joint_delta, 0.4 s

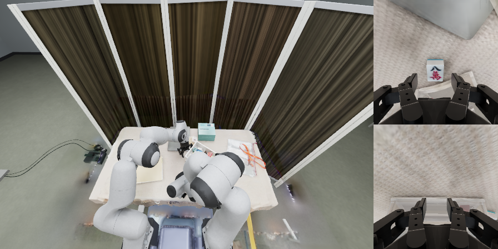R joints 46 7 -5 -160 -85 142 -66, 315 -95 45, 51 -38 -77, 60 80 0, 34. L joints -12 39 -15 -100 -7 123 -90, 526 -51 55, -33 -14 -93, 43 -90 -1, 55. Camera -118 -63 1147, 68 1 -74, 1 -100 0

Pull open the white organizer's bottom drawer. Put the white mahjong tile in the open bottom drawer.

R485566491537443490556499 L494519501477496558499499
